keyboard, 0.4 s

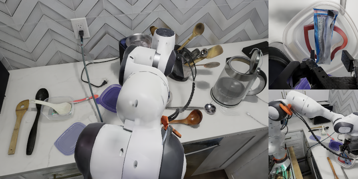R 108 757 604, 0 100 4, -5 4 -100, 52. Camera 865, 0 78 62, 100 0 0

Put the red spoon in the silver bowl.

> a38 r12 s24 q2 j1 x7
